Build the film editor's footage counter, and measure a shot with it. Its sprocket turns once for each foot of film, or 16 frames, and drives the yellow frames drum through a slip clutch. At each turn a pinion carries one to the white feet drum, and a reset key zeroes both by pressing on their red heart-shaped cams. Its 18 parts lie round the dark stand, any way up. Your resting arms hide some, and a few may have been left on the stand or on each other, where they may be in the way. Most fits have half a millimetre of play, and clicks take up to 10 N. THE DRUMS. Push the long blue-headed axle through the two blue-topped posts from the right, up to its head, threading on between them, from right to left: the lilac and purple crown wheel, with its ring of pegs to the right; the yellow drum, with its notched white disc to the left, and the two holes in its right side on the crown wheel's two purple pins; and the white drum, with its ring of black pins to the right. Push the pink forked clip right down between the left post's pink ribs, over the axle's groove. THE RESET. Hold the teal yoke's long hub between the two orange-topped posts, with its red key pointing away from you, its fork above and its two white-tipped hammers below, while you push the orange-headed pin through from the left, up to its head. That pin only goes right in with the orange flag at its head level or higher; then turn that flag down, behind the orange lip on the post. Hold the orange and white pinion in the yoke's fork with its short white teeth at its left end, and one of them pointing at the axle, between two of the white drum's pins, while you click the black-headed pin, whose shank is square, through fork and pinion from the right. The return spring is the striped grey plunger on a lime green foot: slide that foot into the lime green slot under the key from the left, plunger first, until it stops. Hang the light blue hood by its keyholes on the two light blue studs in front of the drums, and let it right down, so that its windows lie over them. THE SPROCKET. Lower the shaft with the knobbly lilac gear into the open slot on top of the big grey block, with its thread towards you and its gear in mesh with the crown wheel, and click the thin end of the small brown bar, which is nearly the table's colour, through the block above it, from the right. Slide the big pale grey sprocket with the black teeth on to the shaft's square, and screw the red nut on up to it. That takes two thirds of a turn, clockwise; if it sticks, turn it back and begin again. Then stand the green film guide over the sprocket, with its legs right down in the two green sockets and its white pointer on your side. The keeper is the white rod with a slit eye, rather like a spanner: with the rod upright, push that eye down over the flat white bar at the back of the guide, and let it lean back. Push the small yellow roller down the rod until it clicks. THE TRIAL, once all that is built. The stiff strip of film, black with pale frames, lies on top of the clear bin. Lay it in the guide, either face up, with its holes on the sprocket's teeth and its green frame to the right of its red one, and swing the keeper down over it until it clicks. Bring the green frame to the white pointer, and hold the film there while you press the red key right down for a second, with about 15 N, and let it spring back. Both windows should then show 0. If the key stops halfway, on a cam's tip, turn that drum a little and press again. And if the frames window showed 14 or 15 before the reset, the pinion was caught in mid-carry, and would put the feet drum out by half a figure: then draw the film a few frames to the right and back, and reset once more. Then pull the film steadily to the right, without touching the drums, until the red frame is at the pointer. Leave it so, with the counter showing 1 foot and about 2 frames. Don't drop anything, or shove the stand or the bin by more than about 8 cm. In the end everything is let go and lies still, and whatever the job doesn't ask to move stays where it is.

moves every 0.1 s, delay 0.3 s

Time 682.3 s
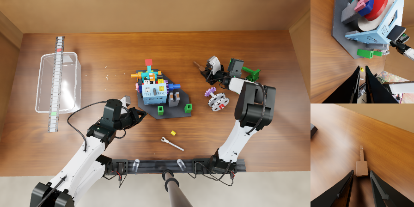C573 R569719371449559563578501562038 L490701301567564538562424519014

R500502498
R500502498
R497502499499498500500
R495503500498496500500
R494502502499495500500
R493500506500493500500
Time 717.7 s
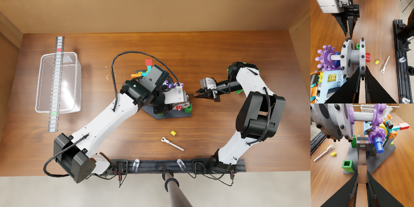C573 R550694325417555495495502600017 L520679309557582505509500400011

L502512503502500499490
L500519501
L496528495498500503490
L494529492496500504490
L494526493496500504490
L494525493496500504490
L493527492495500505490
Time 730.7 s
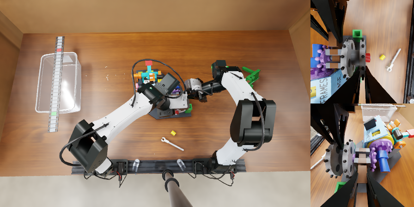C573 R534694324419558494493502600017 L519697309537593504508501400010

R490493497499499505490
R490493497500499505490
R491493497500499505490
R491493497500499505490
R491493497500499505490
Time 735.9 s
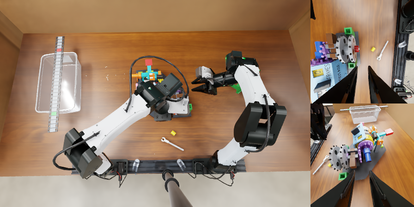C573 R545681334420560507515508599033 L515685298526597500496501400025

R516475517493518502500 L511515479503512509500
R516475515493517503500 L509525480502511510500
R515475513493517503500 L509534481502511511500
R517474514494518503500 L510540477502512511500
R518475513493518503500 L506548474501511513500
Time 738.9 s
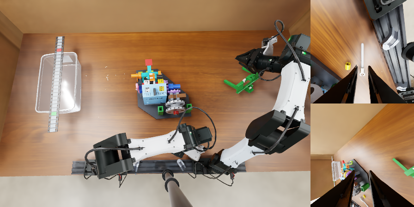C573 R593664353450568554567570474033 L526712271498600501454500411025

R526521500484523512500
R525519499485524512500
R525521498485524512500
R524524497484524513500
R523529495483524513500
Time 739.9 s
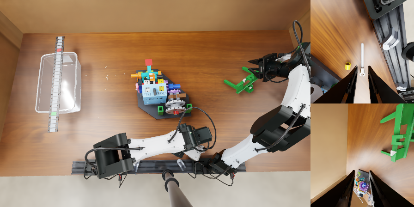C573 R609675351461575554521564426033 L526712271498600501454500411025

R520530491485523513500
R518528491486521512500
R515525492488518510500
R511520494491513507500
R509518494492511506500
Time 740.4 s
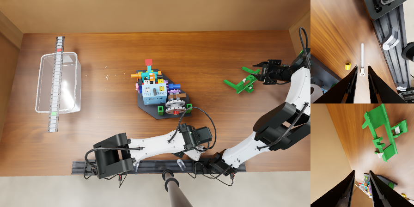C573 R616682348465578551491551415033 L526712271498600501454500411025

R509518495492510506500
R509520494492510506500
R510520494492510506500
R510519493493510505500
R509518494493509505500
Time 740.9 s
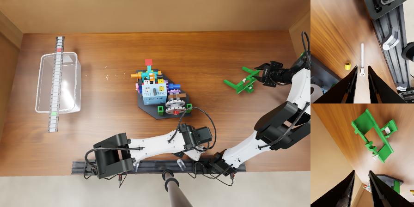C573 R619686347466580549475543413033 L526712271498600501454500411025

R507516494494507504500
R505514495495505503500
R505512496496504502500
R504512496497504502500
R504512496497503502500
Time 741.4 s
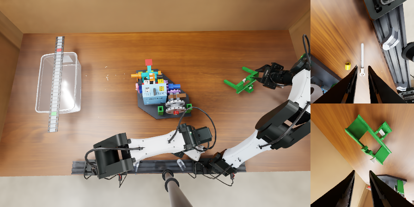C573 R621688346467581548467538413033 L526712271498600501454500411025

R503510496497502502500
R502506498
R501503499
R499501499
hold
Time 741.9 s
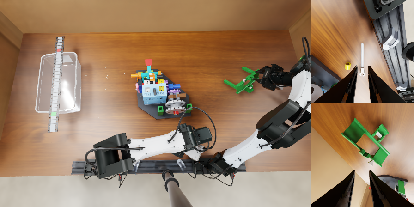C573 R622691345467582547464535413033 L526712271498600501454500411025

R504506496496507503500
R509512494493513506500
R513518491490518509500
R515521491488521510500
R515521491488522510500
R514520492488522509500
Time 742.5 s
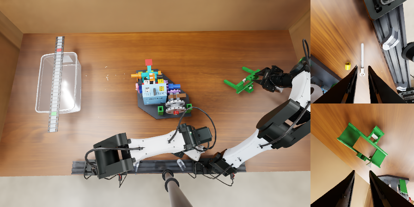C573 R624694343467583545454528415033 L526712271498600501454500411025

R513518492489521509500
R511516492490519508500
R509514493492516506500
R508511495494513505500
R507509496495510504500
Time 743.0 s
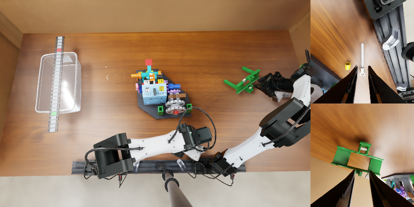C573 R628701339468585541433510426033 L526712271498600501454500411025

R506509497496509503500
R505508497496508503500
R504507497496507503500
R505508497496506503500
R504506498498504501500
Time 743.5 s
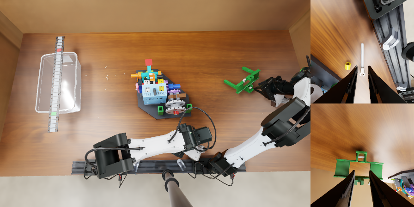C573 R630705336468586539422500437033 L526712271498600501454500411025

R503502499
hold
R502499501
R502499501
R502498501
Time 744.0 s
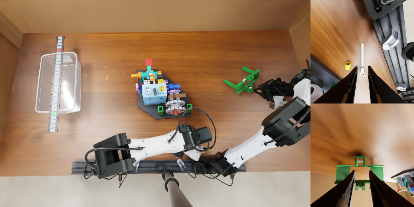C573 R631707335468587538419495442033 L526712271498600501454500411025

hold
hold
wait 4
R500499500500500500519 L503511501501500498500
R500499500500500500519 L507523501501500496500
R498506507501501499510 L502530500
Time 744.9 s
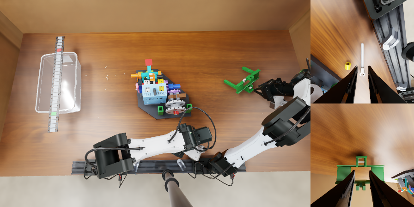C573 R631708335468587538419496442033 L526712271498600501454500411025

R497513513 L496531498
R495512510 L495519498
R491516509 L495512499500500503500
R487522509 L497508499
R486524509498499502500 L498508499
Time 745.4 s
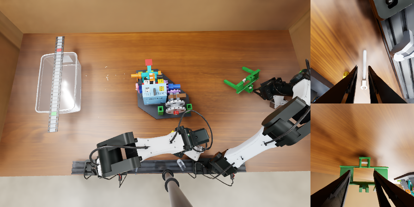C573 R633709337472587541417499444052 L527723271501600502454503411025

R485523507497499503500 L498506499
R487519505497499503500 L499503500
R489517505498499502500
R489516505498499502500
R488516504497498502500
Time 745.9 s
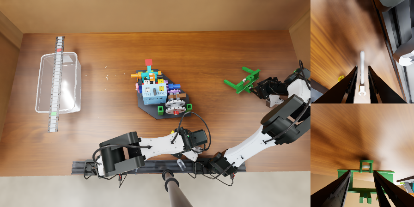C573 R631713340472587541417500444052 L526725271500600502454502411025

R488517504497498503500
R488516504497498502500
R489514503498498502500
R490511502498498502500
R492509502498498502500
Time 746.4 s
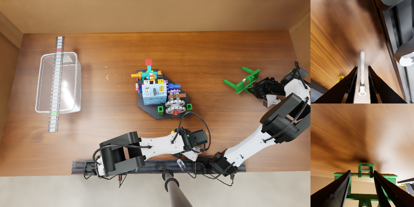C573 R630716341472587541417499445052 L526726271500600502454502411025

R492509502498498502500
R492509502498498502500
R492508502498498502500
R493506502
R496502502
hold
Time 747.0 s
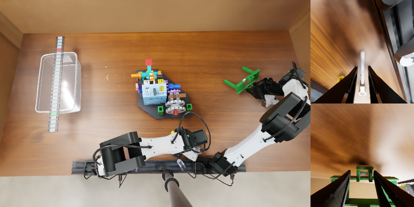C573 R628719341470587539417497444052 L526726271500600502454502411025

R501499502
R501499502
R501498502
R501497502
R501497502
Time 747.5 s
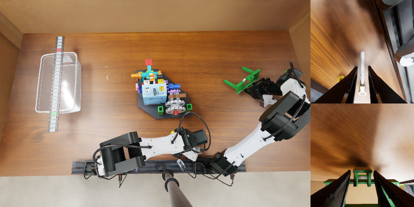C573 R627720341469587538418496443052 L526726271500600502454502411025

R501497502
R501498501
hold
hold
hold
R500499500501500500495 L500500500499500500495
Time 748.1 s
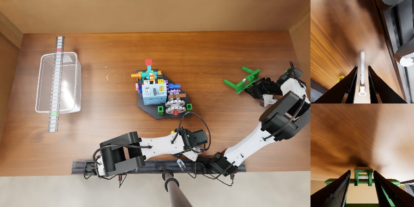C573 R628720342470587539418497443052 L526726271500600502454502411025

R500499500501500500495 L500500500499500501495
R500499500500500500494 L500500500499500500494
R500499500500500500494 L500499501500500500494
R500499500501500500494 L500498501500500500494
R500499500501500500494 L500498501500500500494
R500499500500500500494 L501498501500500500495
R499500499500500500494 L501498501500500499495
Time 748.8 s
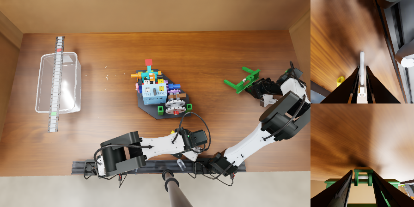C573 R628720342470587539418497443043 L526726271499600502454502411015

R500499500500500500494 L502498501500500499495
R500499500500500500494 L501498501500500499495
R500500500500500500494 L501498501500500500495
R500500500500500500495 L501498501500500500495
R500500500500500500495 L502498501500500499507
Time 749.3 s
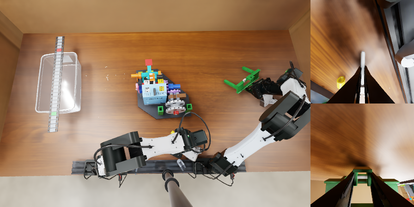C573 R627720342470587539418497443033 L526726271499600502454502411008

R500500500500500500507 L502498501
L502498501
L502498501
L502498501
L502498500
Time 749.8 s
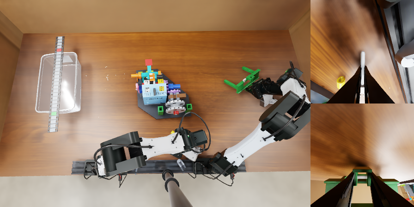C573 R627720342470587539418497443032 L526726271499600502454502411008

L502498500
L502498500
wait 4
R498488498499500500490 L498488499500500501490
R497477496498500501490 L495477498
R498465498500499500490 L499468503500497497493
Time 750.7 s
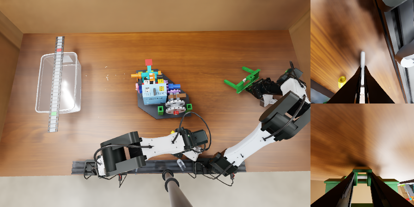C573 R627720342470587539418497443032 L527726271500600502454502411008

R502455503503499497490 L504461507501494492493
R500449506507494491490 L502466512501488487493
R495443509511489488490 L496475515500482484493
R485444509514482485490 L485485516498478485493
R476450508515477484490 L476493513496477488493
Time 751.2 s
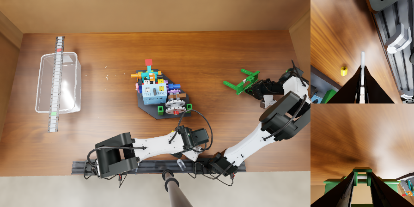C573 R625716338465588531418488444032 L525717271499600502455501411007

R469459502513475484490 L474496511495477489493
R466467496510475486490 L475495510495477488493
R467471495510475486490 L476494510495477488493
R469470495510476485490 L476495510495477488493
R468469495511476485490 L476496510495477487493
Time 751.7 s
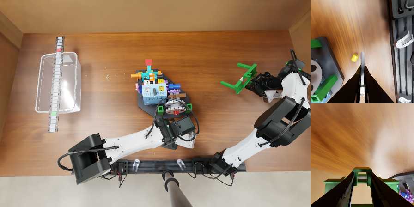C573 R616703339472591532435506424032 L519709280522597506485509402007

R468469495511475485490 L476497510495477487493
R468470495511475485490 L476497509494478487493
R469472494510476486490 L477497509494478487493
R468473494509476486490 L477497509494478487493
R469473494509476486490 L477497509494478487493
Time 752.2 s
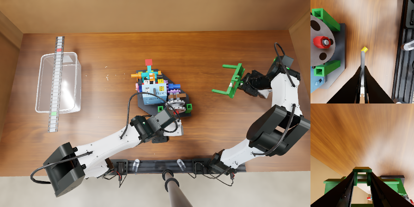C573 R604696336477593530460519410032 L511705286536592512513508401007

R468474492509476486490 L478498509494478486493
R468475490508476486490 L478499509494478486493
R468475490508477486490 L479499509494478486493
R469475490508477486490 L479499509493478486493
R470476490508477486490 L479499510493479486493
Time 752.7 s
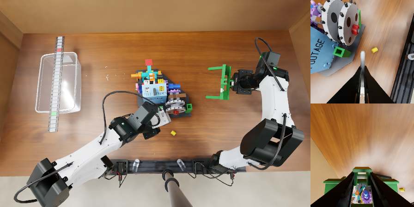C573 R590688335483594531497531405032 L502700294550583524544500410007

R471477489508477486490 L479500510493479485493
R471478490508477486490 L480500509494479485493
R471478489507478486490 L480500509494479485493
R471478490507478486490 L480500509494479485493
R472477490508478485490 L480500510493479485493
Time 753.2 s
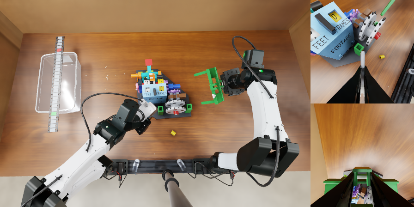C573 R576681333488593534531535412032 L493696301556574538567487427007

R473475492509478485490 L482502508493481486493
R474472493510478485490 L483503507494482487493
R475470495510479486490 L486506504494486490493
R475467497511479486490 L488508502495489492493
R475464499513479486490 L493509499496493494493
